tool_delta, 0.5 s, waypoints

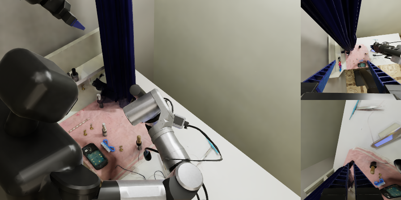R 39 1062 783, 25 86 44, -33 51 -80, 16. L -235 669 885, 47 81 35, 59 0 -81, 103. Camera 1208, 0 77 64, 100 0 0

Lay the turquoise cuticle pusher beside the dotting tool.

R646493590492526557501
